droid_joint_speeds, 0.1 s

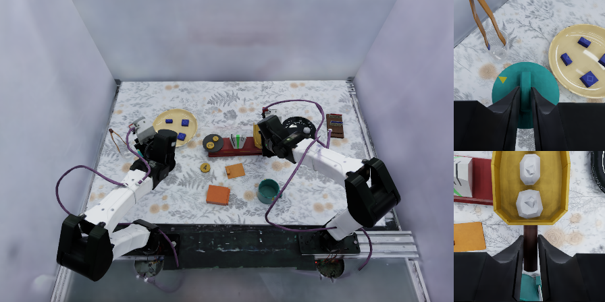R joints 36 90 59 -23 17 23, 328 -115 106, 63 8 -77, 13 -99 0, 16. L joints -22 64 40 -16 -53 -34, 304 314 171, 73 57 -39, 62 -79 0, 12. Camera -174 26 968, 50 1 -87, -1 -100 -2

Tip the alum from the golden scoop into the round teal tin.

[0.02, 0.02, 0.01, -0.01, 0.01, 0.02, 1.00, 0.00, 0.00, 0.00, 0.00, 0.00, 0.00, 1.00]
